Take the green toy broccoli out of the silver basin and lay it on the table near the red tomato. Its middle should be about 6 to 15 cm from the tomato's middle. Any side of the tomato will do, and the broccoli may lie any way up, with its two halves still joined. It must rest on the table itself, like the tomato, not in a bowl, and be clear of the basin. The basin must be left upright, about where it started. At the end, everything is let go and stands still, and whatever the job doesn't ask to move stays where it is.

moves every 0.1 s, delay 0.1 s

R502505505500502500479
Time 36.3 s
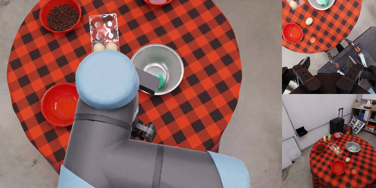C573 R494662280500600499590499457085

R504509510499503500479
R510522523498509499481
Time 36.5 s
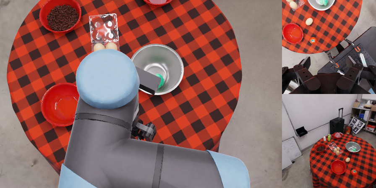C573 R494662281500600499590499456075

R514532533497513499500
R519542543495520498500
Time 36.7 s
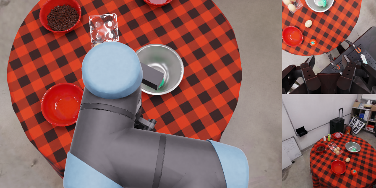C573 R496666286501600498587498451064

R520545545494524498500
R521547547493529498500
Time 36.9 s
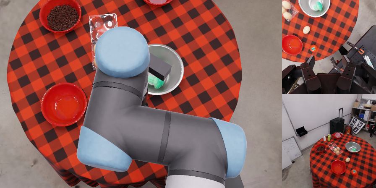C573 R499673294502600495580496440064

R521546547494530498500
R522546547493532498500
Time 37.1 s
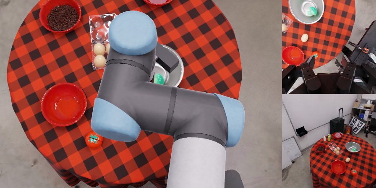C573 R503684305501599490564491423064

R522546547493533497500
R521546547492535497500
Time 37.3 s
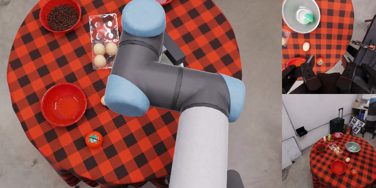C573 R506690312501599487551488415064

R521545548492535497500
R521545548492534498500
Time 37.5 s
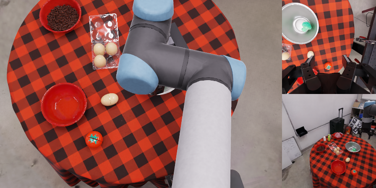C573 R511700323499598481525482405064

R521546548493533498500
R520547547493531498500
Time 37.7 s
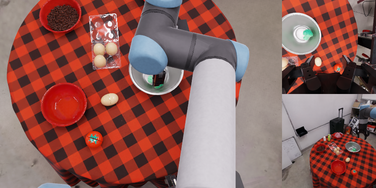C573 R514706330496597478509478403064

R520547547494529498500
R519550544494526498500
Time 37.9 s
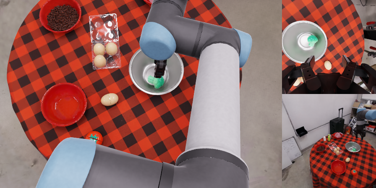C573 R517714339493597475490474404064

R518553541495524498500
R513556529496517499500
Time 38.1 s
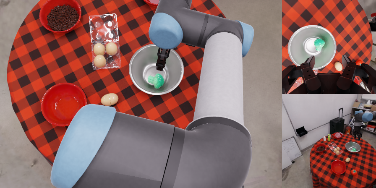C573 R520723347490596473474472408064

R509556519497511499500
R503543505498505500500
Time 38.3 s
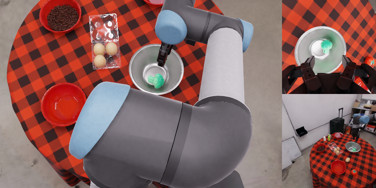C573 R523736353488595472463470412064

R500530499
R499514496
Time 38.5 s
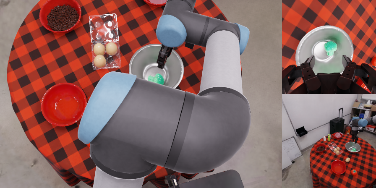C573 R523740354488595472462469413064

R500508497
R500503497
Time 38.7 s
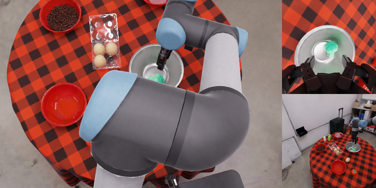C573 R523742354488595472461470413064

R500503497
R500503498
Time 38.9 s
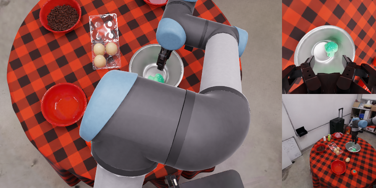C573 R523743354487595472461469413064

R500502499
hold
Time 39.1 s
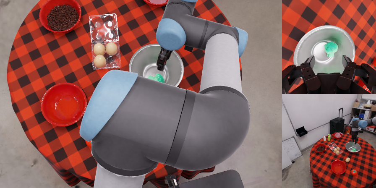C573 R523743353487595472461469413064

hold
hold
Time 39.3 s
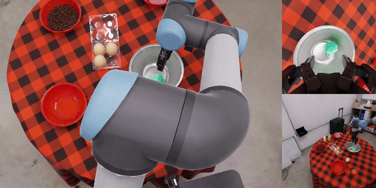C573 R523743353487595472461469413064

R499506497
R499511494
R497524488497502501500
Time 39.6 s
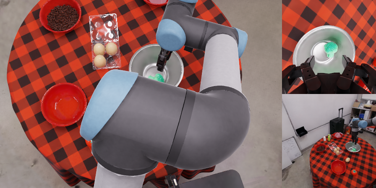C573 R523744353487595472461469413064

R496533484496503502500
R495541482496503502500
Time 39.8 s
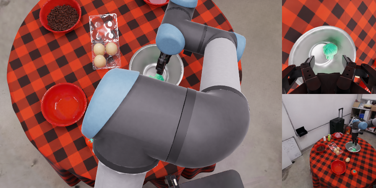C573 R522749351486594470460467414064

R494541483
R495533488
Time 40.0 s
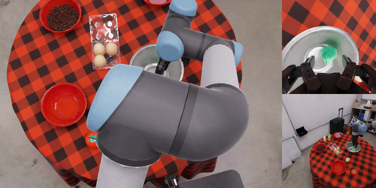C573 R521758346485593468459465416064

R495525491
R497516495
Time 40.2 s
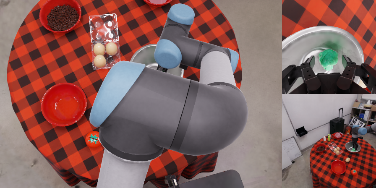C573 R521763345485594468459465416064

R497514495
R498507497
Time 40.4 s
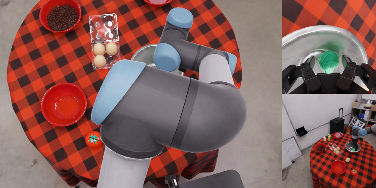C573 R520765344485593468459465416064

R498504498
hold
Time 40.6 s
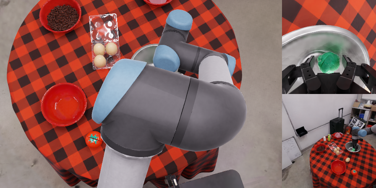C573 R520766343485593468459464416064

hold
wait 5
R500499500500500500460
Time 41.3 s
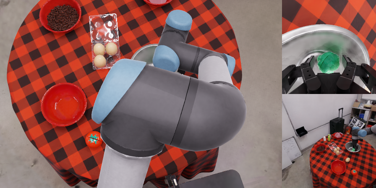C573 R520766343485593468459464416064

R500499501500500500460
R500499501500500500460
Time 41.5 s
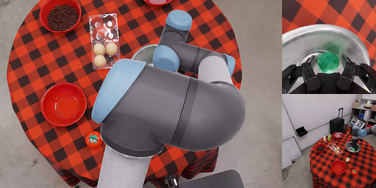C573 R520766343485593468459464416050

R500499501500500500460
R500499500500500500460
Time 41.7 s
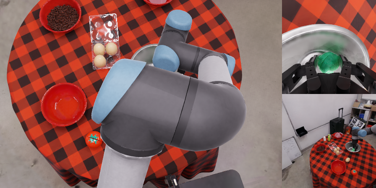C573 R520766343485593468459464416050

R500499500500500500460
R500492501
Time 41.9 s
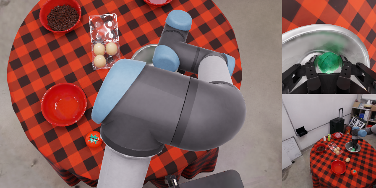C573 R520766343484593468459464416050

R500484502
R500463503501500499490
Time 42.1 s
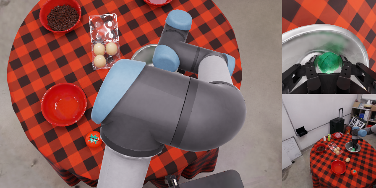C573 R520765343484593468459464416050

R499446504503500499490
R489437494506500497490
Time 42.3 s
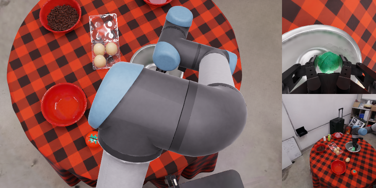C573 R520756344485594468459465416050

R479440482508500496490
R465460464511500495490
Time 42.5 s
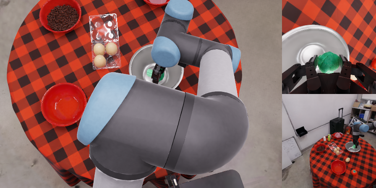C573 R517748342486595472459468415050

R458478455512500494490
R453494448513500494490
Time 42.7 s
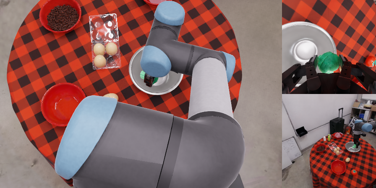C573 R511741335489597478458476413050

R453496448512500493490
R454501448511500494490
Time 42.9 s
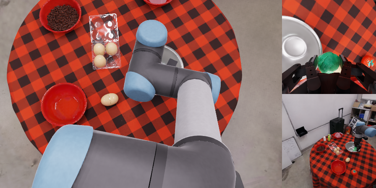C573 R500740323494599488457486411050

R453503448511500494490
R462520458508500496490
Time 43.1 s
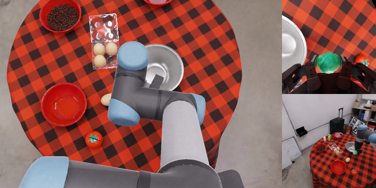C573 R492741313498600494456494410050

R470534466506500497490
R485536483
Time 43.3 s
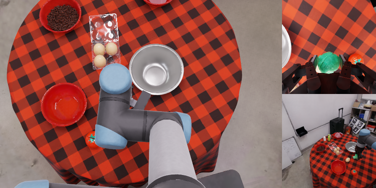C573 R487744308499600498456498410050

R493527491
R500513499
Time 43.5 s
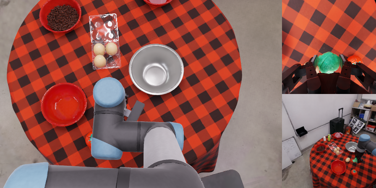C573 R484751305500600500456500410050

R500506499
hold
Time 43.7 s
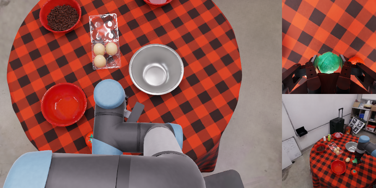C573 R484753305500600500456500410050

hold
R501506500
R501512500
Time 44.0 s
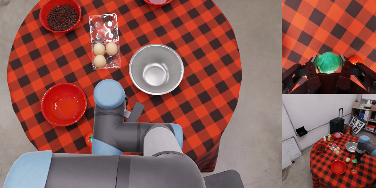C573 R484753305500600500456500410050

R501523499
R500529499
